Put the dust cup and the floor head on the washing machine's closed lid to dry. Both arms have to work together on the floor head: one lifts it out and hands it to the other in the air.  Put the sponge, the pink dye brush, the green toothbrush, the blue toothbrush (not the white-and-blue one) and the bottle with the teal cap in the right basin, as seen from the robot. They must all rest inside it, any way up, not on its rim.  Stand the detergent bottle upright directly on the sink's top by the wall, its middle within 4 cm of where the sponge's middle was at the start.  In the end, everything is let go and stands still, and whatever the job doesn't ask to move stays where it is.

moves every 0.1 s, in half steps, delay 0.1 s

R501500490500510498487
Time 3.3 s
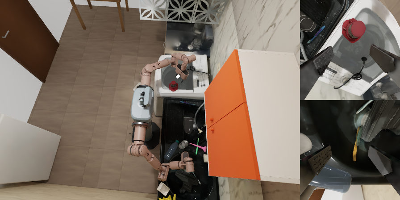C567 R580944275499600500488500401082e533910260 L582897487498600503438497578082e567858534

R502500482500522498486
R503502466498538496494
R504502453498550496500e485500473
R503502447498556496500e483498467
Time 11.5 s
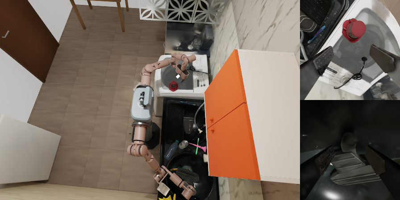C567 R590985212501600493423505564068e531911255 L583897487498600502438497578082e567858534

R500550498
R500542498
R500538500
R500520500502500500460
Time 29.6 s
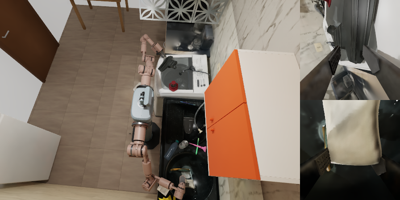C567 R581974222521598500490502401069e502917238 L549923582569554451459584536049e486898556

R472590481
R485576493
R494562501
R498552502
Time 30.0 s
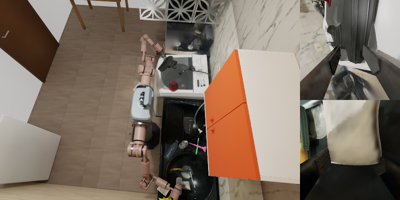C567 R578990219520598499490501401069e496921240 L549923582569554451459584536049e486898556

R498530502500500500514
R498508502500500500513
R500500502500500500505
hold
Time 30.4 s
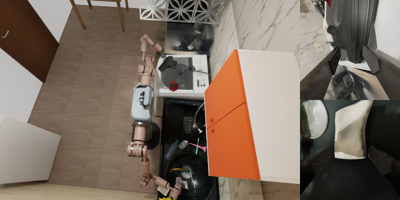C567 R578994219520598499490501401081e495922241 L549923582569554451459584536049e486898556

hold
hold
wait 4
R496476500
R490454501
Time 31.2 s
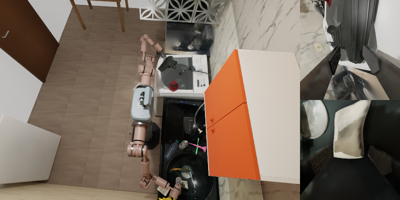C567 R578993219520598499490501400081e495921241 L549923582569554451459584536049e486898556

R487420507502496496500
R484392518503490494500
R493392549511474485500
R503400576516460474500
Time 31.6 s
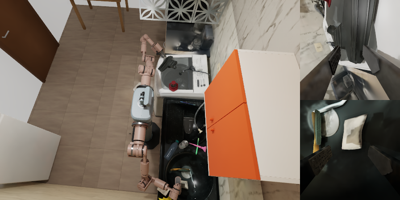C567 R576972225526596505500505400081e491919236 L549923582569554451459584536049e486898556

R504406588519456470500
R505410594519454470500
R507410594519454470500
R507408594521456470500
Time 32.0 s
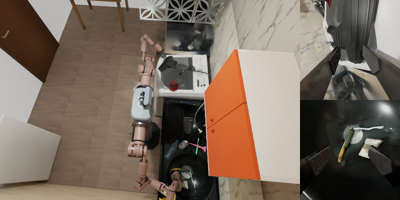C567 R577952245540586530538515408081e488919234 L549923582569554451459584536049e486898556

R507406594521456470500
R507406594519454470500
R509406596519454470500
R511404595521454470500
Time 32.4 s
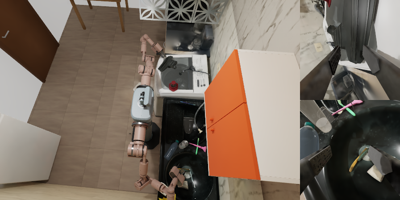C567 R578935263543573554566515426081e491918235 L549923582569554451459584536049e486898556

R509404596521454470500
R509404596521454468500
R509412596519456470500
R511420595518458474500
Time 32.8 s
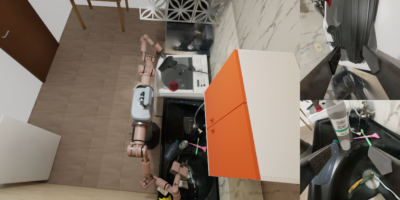C567 R579914286532552579591505459081e504918240 L549923582569554451459584536049e486898556

R513464577511476485500
R515504557504494496500
R509512529
R503502508
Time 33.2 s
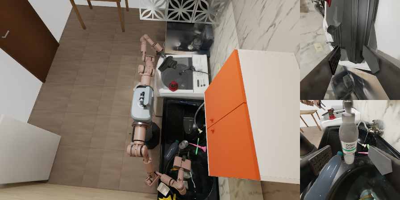C567 R582910299526546585596500470081e511918245 L549923582569554451459584536049e486898556

hold
hold
R504512524
R509524547
R514530561
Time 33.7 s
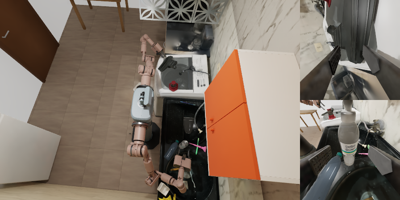C567 R583912303527546585595499470081e511920248 L549923582569554451459584536049e486898556

R518532565
R515530557
R513526549
R507514527502500500495
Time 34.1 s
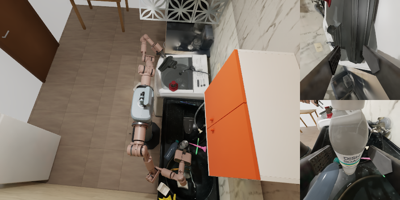C567 R586918315527546585595500470081e512924255 L549923582569554451459584536049e486898556

R501502510502500500495
R500498500500500500490
R500500500500500500490
R502500500500500500490
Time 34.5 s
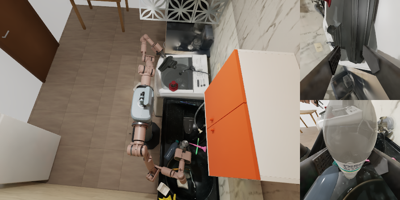C567 R586919316527545585595500470072e512925257 L549923582569554451459584536049e486898556

R500500500500500500490
R500500500500500500490
R500500500500500500490
R500500500500500500490
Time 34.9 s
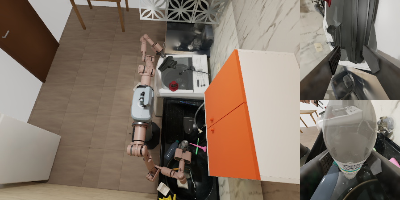C567 R586919316527545585595500470058e512925257 L549923582569554451459584536049e486898556

R500500500500500500490
R500500500500500500490
R500500500500500500495
R500500500500500500495
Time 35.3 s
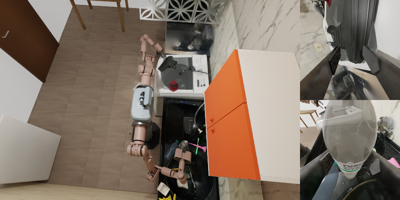C567 R586919316527545585595500470057e512925257 L549923582569554451459584536049e486898556

R500500500500500500495
R500500500500500500505
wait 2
R500476500
R500452500
R535446487500506498500
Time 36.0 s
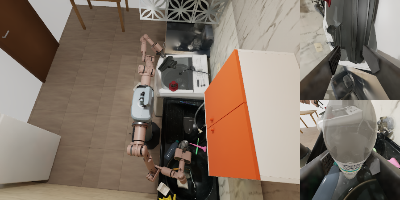C567 R586915316526546585595501470057e514923257 L549923582569554451459584536049e486898556

R568448471500514498500
R597468459500522498500
R616488449500526498500
R622498448500526500500
